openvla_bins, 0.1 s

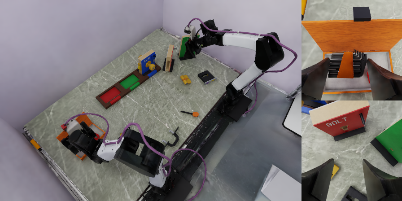R 213 -280 1135, -70 7 71, 48 -69 54, 57. L -347 177 908, -69 -22 69, 62 -67 41, 73. Camera 939, 0 -54 -84

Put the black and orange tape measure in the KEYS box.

128 128 128 128 128 128 160 128 127 128 129 129 128 90
